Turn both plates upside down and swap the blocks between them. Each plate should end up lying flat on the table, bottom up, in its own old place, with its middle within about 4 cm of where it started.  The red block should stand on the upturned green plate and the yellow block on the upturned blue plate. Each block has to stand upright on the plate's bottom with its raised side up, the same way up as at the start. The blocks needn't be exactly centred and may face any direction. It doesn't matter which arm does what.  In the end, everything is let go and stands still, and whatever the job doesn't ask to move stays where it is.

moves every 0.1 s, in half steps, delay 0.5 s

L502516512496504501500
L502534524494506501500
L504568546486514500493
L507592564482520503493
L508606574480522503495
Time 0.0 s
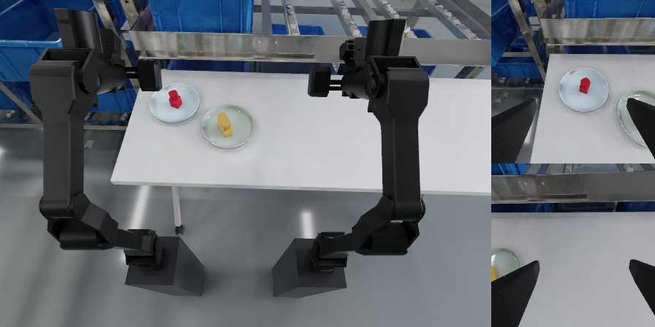C560 R556610372498564577600501501087 L431608375499562578600502499087

L509608576480522501495
L504606574480522501493
L504608574480522503500
L505596566482520503495
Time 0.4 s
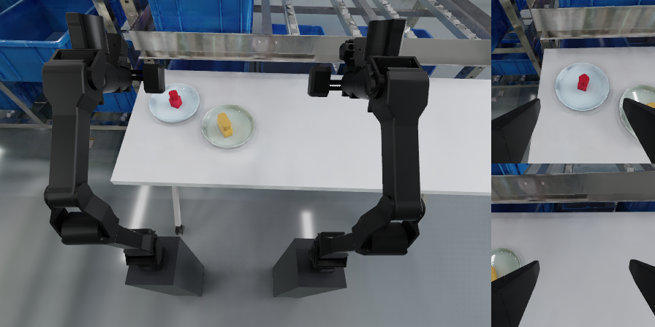C560 R556610372498564577600501501087 L431617381504567574600502493078

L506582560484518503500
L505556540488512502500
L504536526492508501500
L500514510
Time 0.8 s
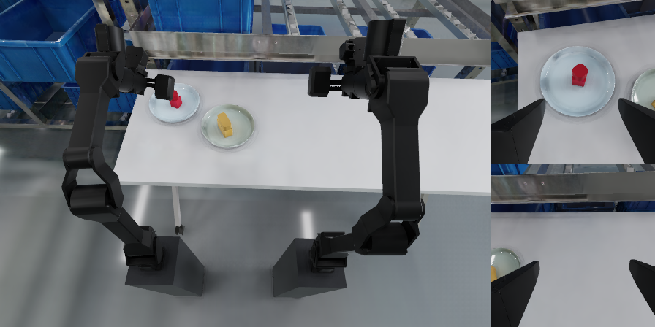C560 R556610372498564577600501501087 L432643397515579560597500476064

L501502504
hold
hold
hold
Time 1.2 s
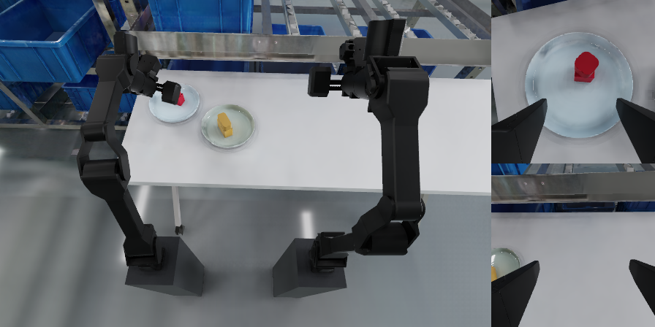C560 R556610372498564577600501501087 L433656406519584551594499467062

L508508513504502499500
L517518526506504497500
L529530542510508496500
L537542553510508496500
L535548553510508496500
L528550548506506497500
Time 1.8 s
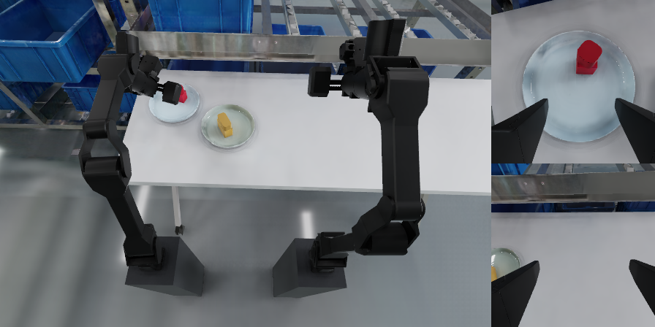C560 R556610372498564577600501501087 L434657407519584551594498466063

L519544539
L516538532
L512524520
L504516511
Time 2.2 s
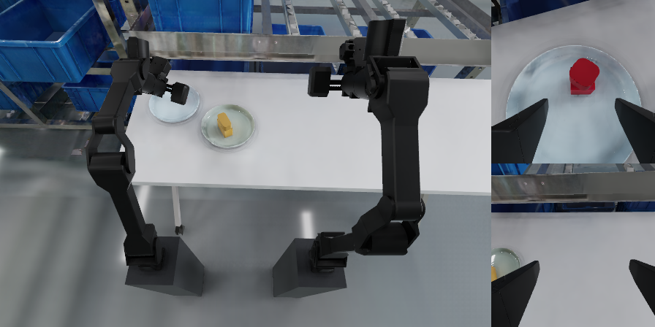C560 R556610372498564577600501501087 L439664415524580555592499462063

L501506506502500500460
L500502502500500500460
L500500500500500500465
L500498502500500500486
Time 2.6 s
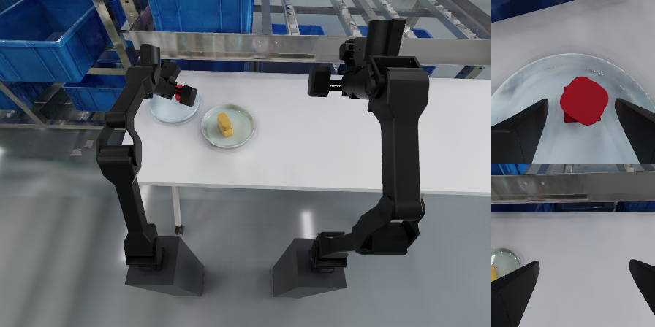C560 R556610372498564577600501501086 L444673422526579555592498460063

L500500500500500500489
L500498500500500500489
L500500500500500500489
L500482500
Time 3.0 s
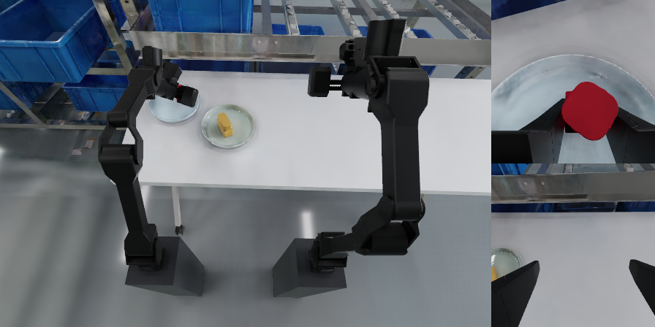C560 R556610372498564577600501501086 L443674423526579555592498460028

L500466500
L486446476500494500490
L474432452500488500490
L453454415500482500490
L437480389500476500490
L430502376498474500490
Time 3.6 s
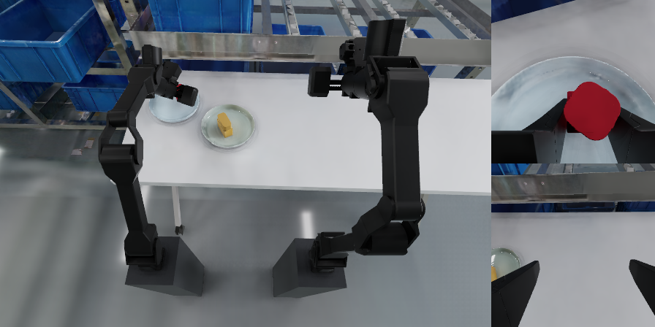C560 R556610372498564577600501501086 L443672423526579556592498460026

L431506378500474500490
L433516381500474500490
L436528385500474500490
L445534402500478500490
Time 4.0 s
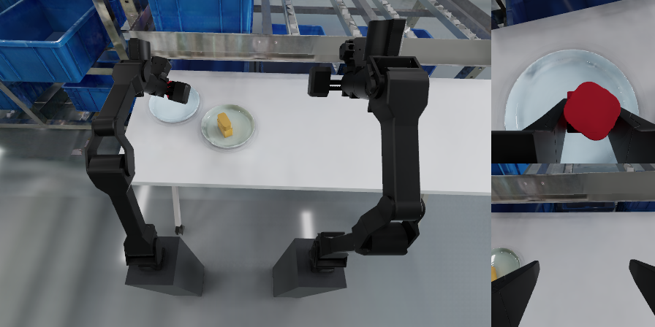C560 R556610372498564577600501501086 L435661408519579558595499470026

L453534417500482500490
L471524446500488500490
L480516465500492500490
L491506485
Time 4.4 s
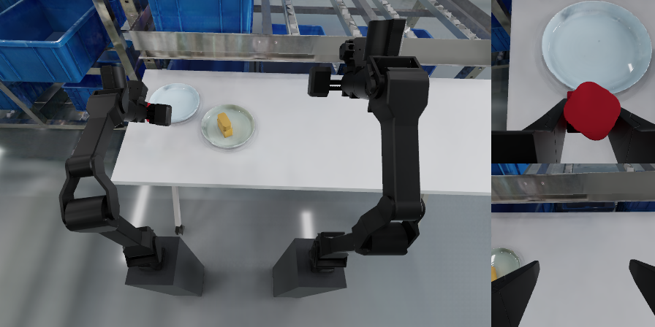C560 R556610372498564577600501501086 L423662387509579561599499486026

L497504494
hold
hold
hold
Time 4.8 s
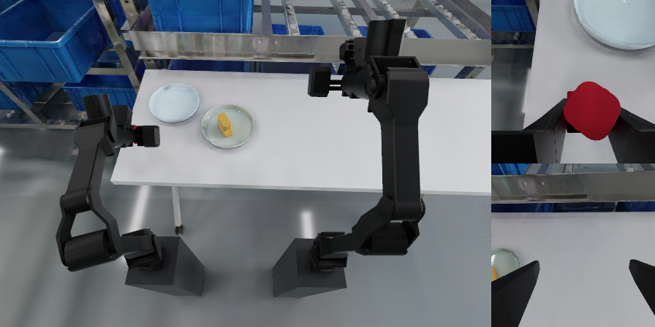C560 R556610372498564577600501501086 L415667372502579562600499498026

hold
L500508500
L500514500
L500522500
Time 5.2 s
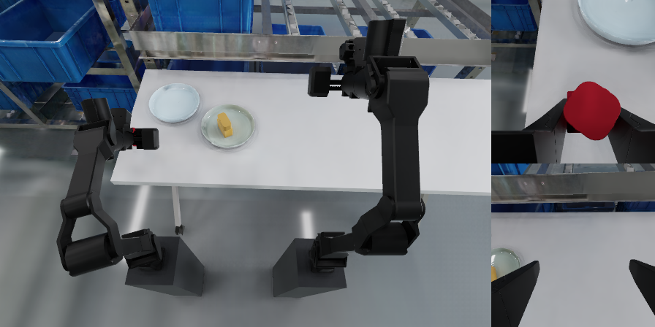C560 R556610372498564577600501501086 L415668370502579562600499499026

L500526500
L500520500
L500514500
L500506500500500500537
L500506500500500500537
L500502500500500500528
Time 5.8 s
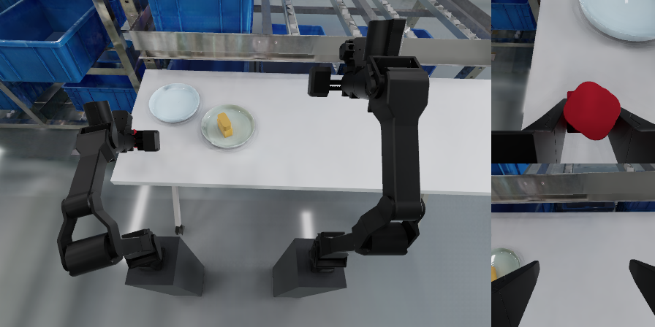C560 R556610372498564577600501501086 L415672370502578562600499499026

L500502500500500500506
hold
hold
hold
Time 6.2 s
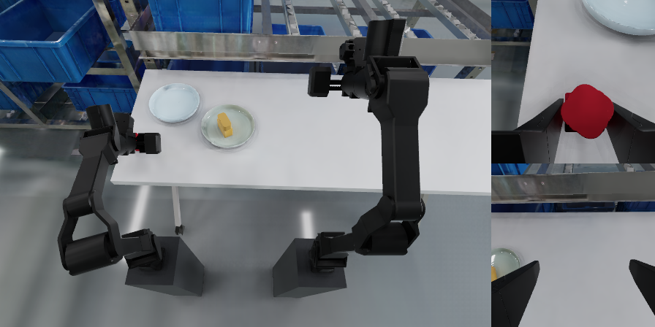C560 R556610372498564577600501501086 L415673370502578562600499499056

L500486490
L501472480
L504442463499508504500
L508422452497516509500
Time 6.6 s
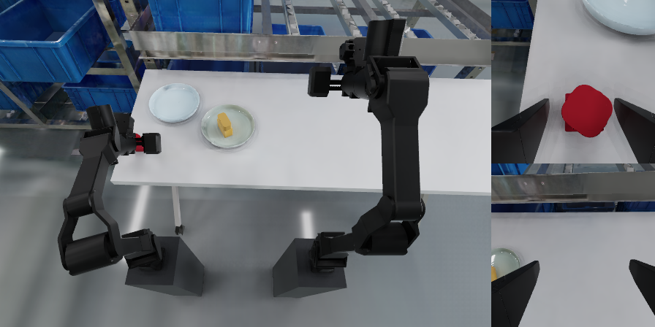C560 R556610372498564577600501501086 L415674370502578562600499499061

L522442488494542527492
L535476529493564540492
L544500553490576546492
L540506558490574546495
L541508560490574546491
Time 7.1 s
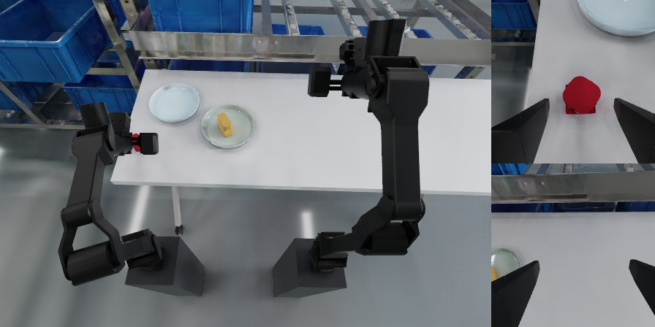C560 R556610372498564577600501501086 L415666365502579561600500496061

L541508560492574546500
L540508558492574546490
L540508558490574546500
L535506553491566542491
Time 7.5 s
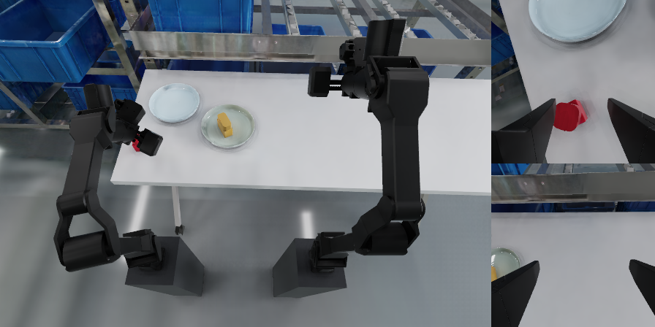C560 R556610372498564577600501501086 L423661372508584553581526447042

L532506547492558536500
L522504533494540525495
L514502520497526517500
L506500509499512506500
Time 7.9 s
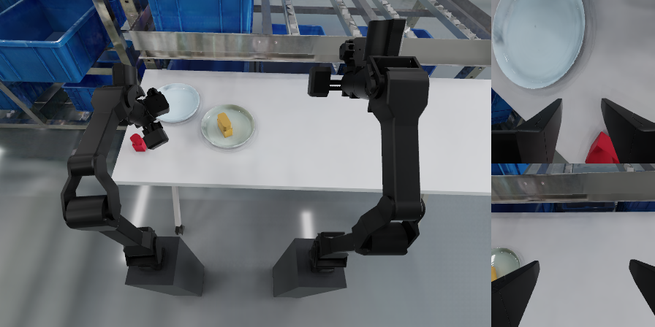C560 R556610372498564577600501501086 L431664384506590543533539414027

hold
hold
hold
hold
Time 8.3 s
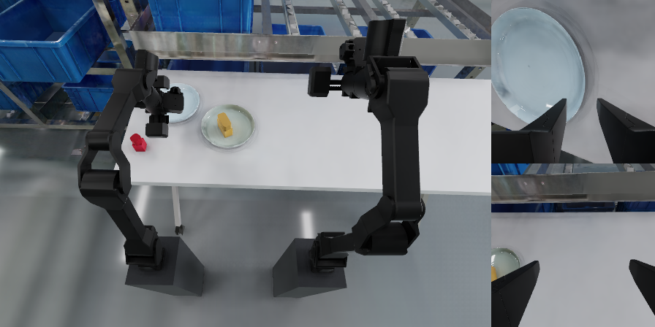C560 R556610372498564577600501501086 L436665391502593538499538407025

hold
hold
L500514502
L502526502
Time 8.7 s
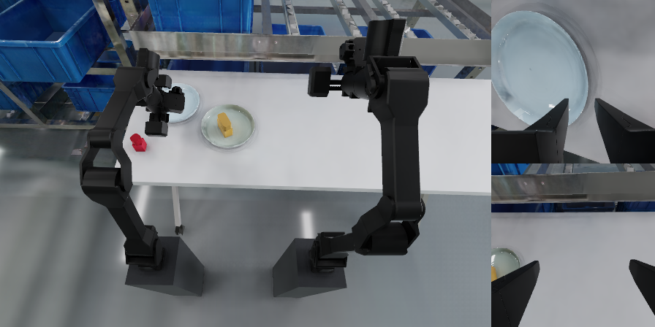C560 R556610372498564577600501501086 L436665391502593537495537407024

L503538504
L501544508
L502540510
L502534512
L499522508
L499516506
L498508502500500500476
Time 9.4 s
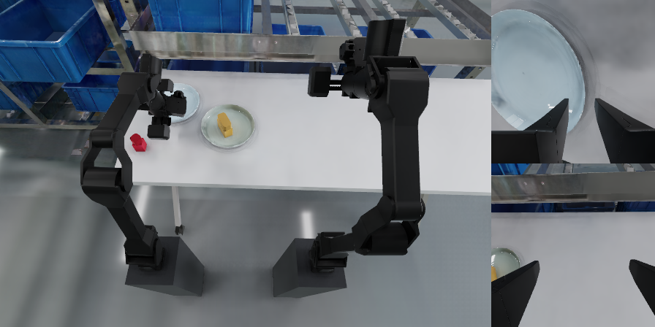C560 R556610372498564577600501501086 L436670392502593537495537407024

L500504500500500500476
L500500500500500500489
hold
hold
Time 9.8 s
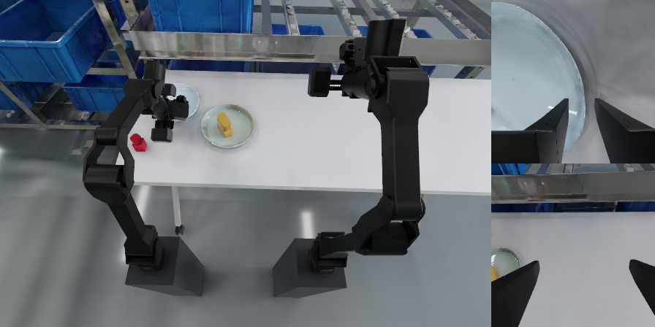C560 R556610372498564577600501501086 L436676394502593537495537407024

hold
L500480500503488495496
L500458502508476488496
L501440504515462479496
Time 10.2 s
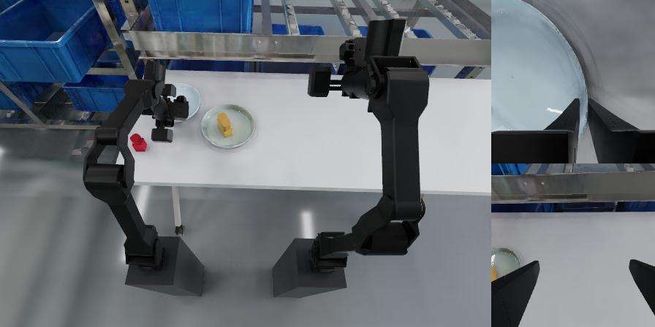C560 R556611372498564577600501501086 L436677394502593538495538408005

L501432508518454475496
L500426512521444468496
L501418516524440461496
L501412518526436451496
L500408522527432447496
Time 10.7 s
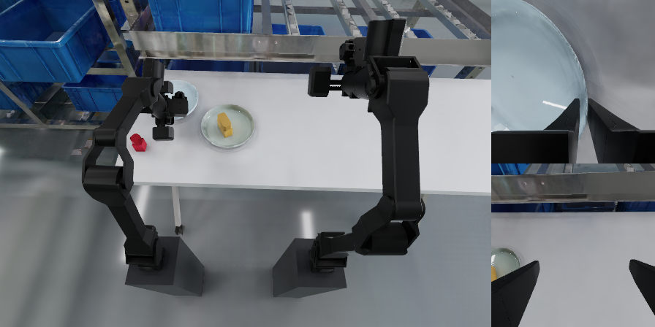C560 R556611372498564577600501501086 L437672394502591541507540409005

L500412526528432438496
L503414528531432432496
L503424532530434424496
L500432536531436420496
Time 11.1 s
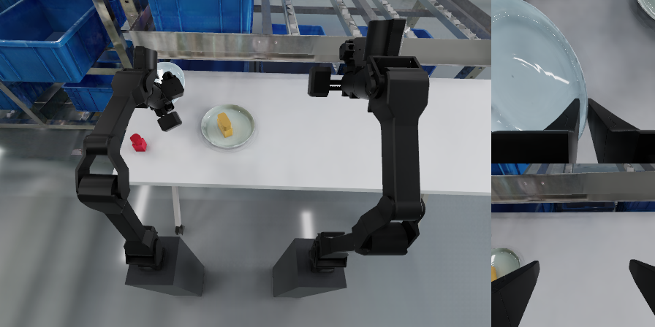C560 R556611372498564577600501501086 L437657397503584555551546427005

L503448540530444416496
L503460542530448412496
L501476544529454410496
L501488544529458410496
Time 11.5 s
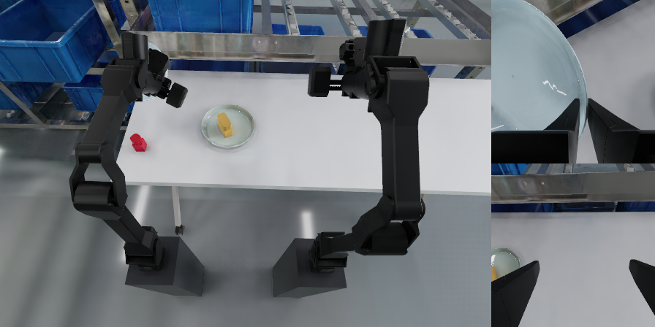C560 R556611372498564577600501501086 L437641403504569572592525471005

L503496542528468412496
L503498542526474412496
L503500542525480419496
L503502540521482423496
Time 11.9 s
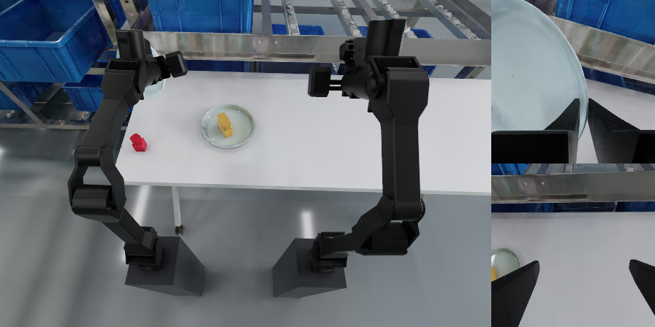C560 R556611372498564577600501501086 L438631412505549587595470511005

L502502536519488434496
L503500532518492440496
L502500526514496453496
L499500520512498461496
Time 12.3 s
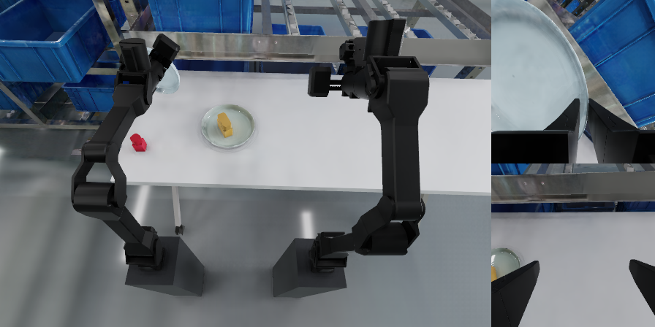C560 R556611372498564577600501501086 L438631422505525597549415520005

L500500510507500479496
L499500504503500493496
hold
hold
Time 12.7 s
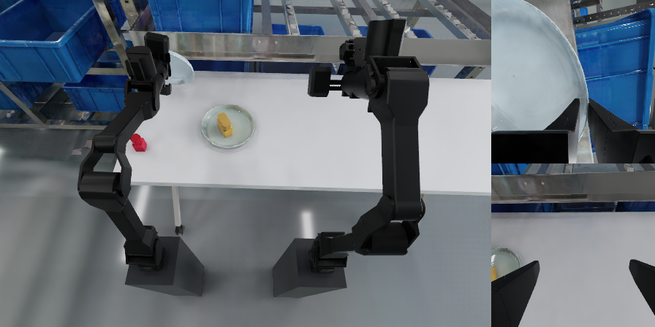C560 R556611372498564577600501501086 L438632428505512599513402512005

hold
hold
hold
hold
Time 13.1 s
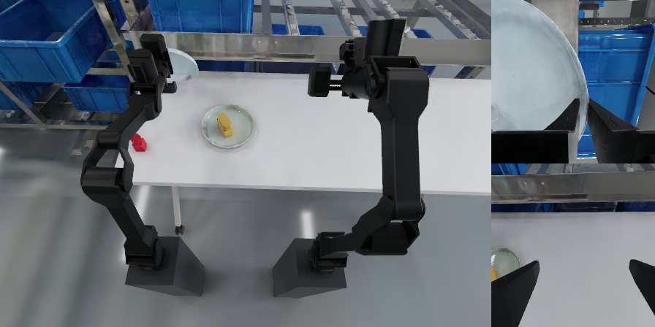C560 R556611372498564577600501501086 L438632430505508600500400508005

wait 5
L502510500
L500522500
L500526500
L500530500
L498520490492498499514
L499510482482498501510
L498510466470500501523
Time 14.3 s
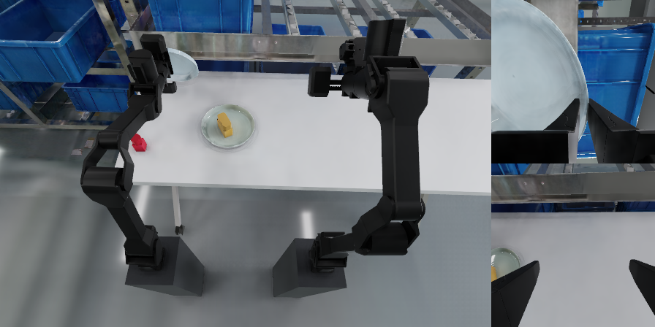C560 R556611372498564577600501501086 L438634430505507600500400507005

L496518454462500502509
L497528446452500502525
L497538446446500503512
L498550450444500503524
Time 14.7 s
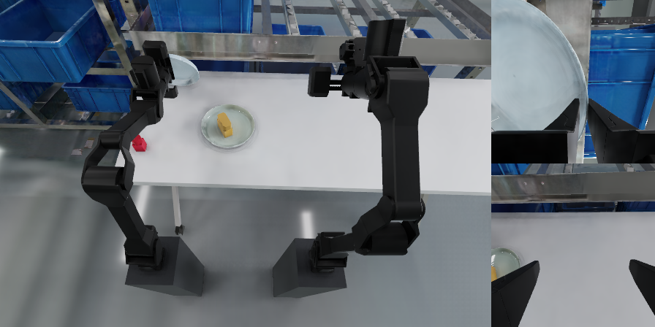C560 R556611372498564577600501501086 L438637429505511599500401511013

L496560452444500503513
L497570460452500504521
L498576464460500503508
L499582472470500501513
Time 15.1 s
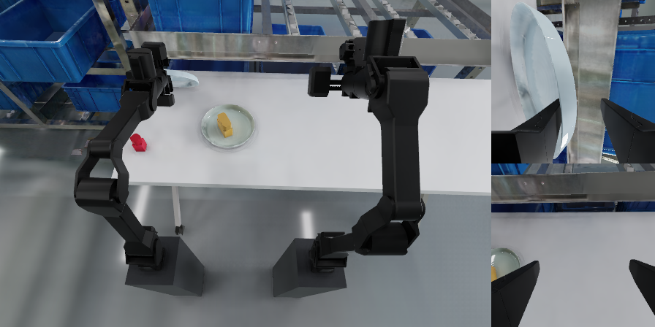C560 R556611372498564577600501501086 L437642418505543590502410543047

L500582476476500500500
L499570482482500501505
L498558486486500502500
L497538484494500501500
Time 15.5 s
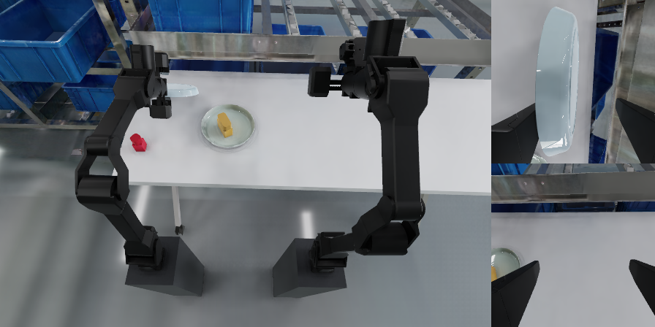C560 R556611372498564577600501501086 L437653410504568573503427568070

L498524478
L499510468
L497502458
L506482450503514506500
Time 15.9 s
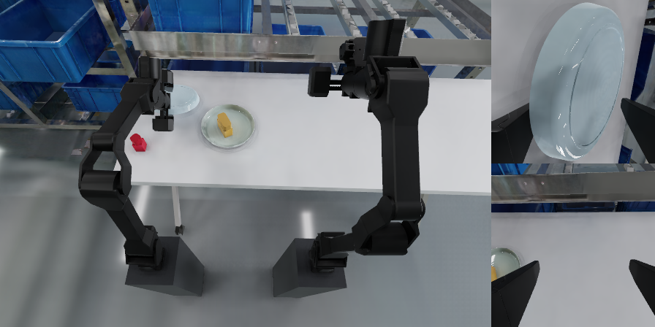C560 R556611372498564577600501501086 L437668405503580561504439579078

L515464445504528511500
L532452460510556525500
L545448478514576532500
L552456485515586538500
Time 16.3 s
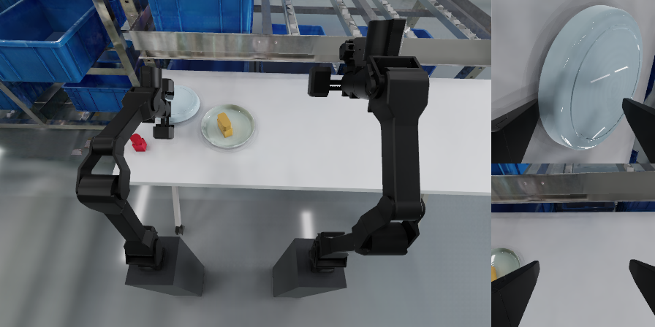C560 R556611372498564577600501501086 L436671399503580560504440580078

L552462485517588538500
L552478485517588538500
L552486485516588536500
L550496485515588538500
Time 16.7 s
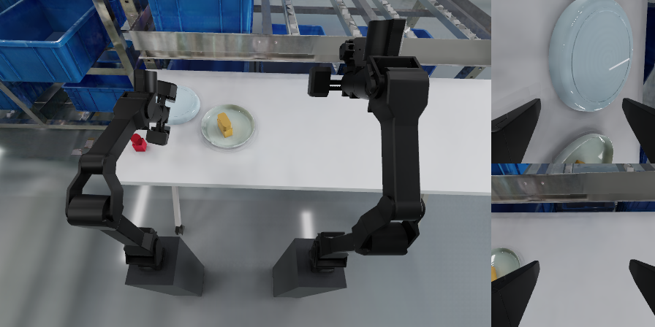C560 R556611372498564577600501501086 L442662392514577562538438569078

L552500485515588538500
L552502485517588538505
L552504483516586536505
L550504483514586536505
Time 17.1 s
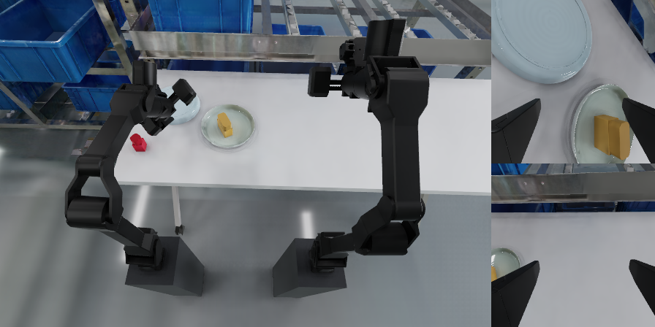C560 R556611372498564577600501501086 L452657389532576556582448523078

L548504484515588538500
L544504486514580534500
L540504487513570528500
L527504491510548521500
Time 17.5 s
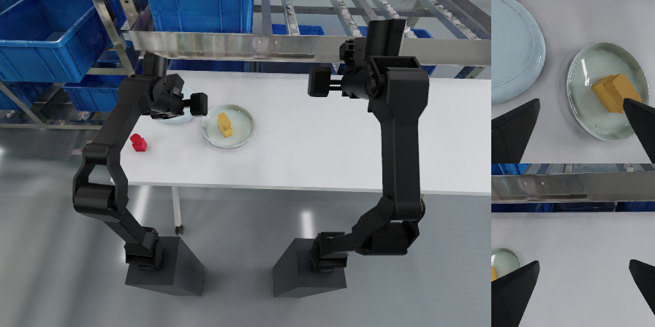C560 R556611372498564577600501501086 L462657386543580542590468471082

L515502495506530513500
L506500499501512506500
hold
hold
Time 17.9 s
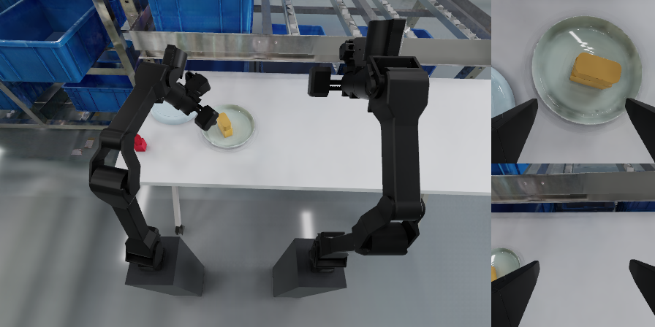C560 R556611372498564577600501501086 L472657383543587524562491422084

hold
hold
L509518503500502500500
L519534505500506500500
